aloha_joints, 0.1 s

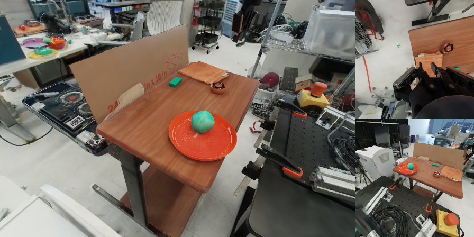R joints -15 22 -7 -113 6 138 -18, 587 -223 162, 5 1 -100, 12 99 1, 35. Camera 385 506 347, 40 -65 -65, -82 -56 6
[-0.255, 0.391, -0.121, -1.970, 0.100, 2.416, -0.323, 0.40]

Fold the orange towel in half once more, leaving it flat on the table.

[-0.339, 0.737, -0.065, -1.546, 0.167, 2.279, -0.440, 0.40]
